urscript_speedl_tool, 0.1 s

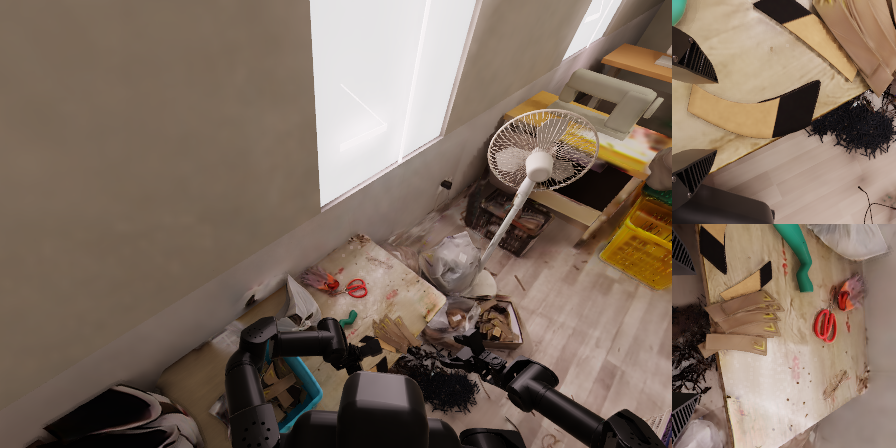R 394 1176 448, -43 67 60, 81 0 59, 88. L 95 1327 410, 31 95 8, 28 -1 -96, 56. Camera 1410, 0 75 66, 100 0 0

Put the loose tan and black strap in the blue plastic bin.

speedl(in_tool([0.000, 0.000, 0.000, 0.00, 0.00, 0.00]), a=5) # right
rq_move(18) # right
speedl(in_tool([0.012, -0.004, 0.046, 0.00, 0.02, 0.03]), a=5) # left
rq_move(102) # left
